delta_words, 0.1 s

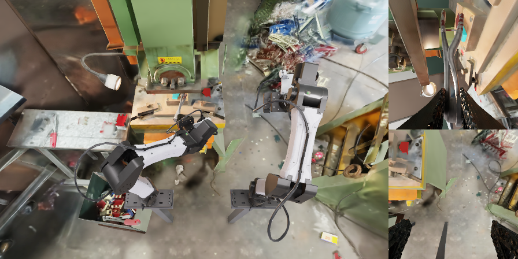R 297 663 466, 3 86 52, 100 -2 -1, 94. L -75 811 503, -39 33 86, 9 94 -32, 20. Camera 984, -2 88 48, 100 2 0

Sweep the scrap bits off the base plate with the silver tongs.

R right 0 tipaway 0 L right 10 down 1 away 3 cw 1 tipright 3 close 20
